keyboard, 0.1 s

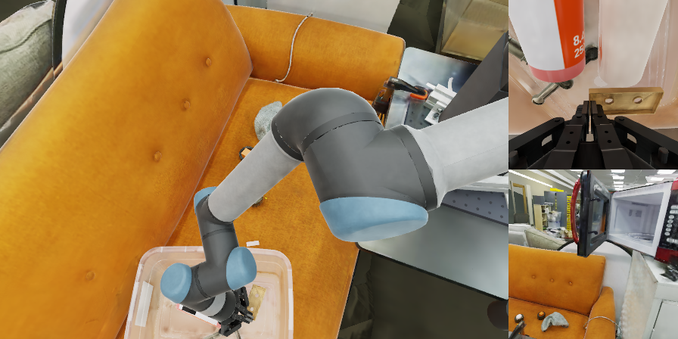R -20 1046 84, 50 85 -17, 35 -2 93, 2. Camera 1102, 0 90 44, 100 0 0

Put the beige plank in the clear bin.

> f2 x2
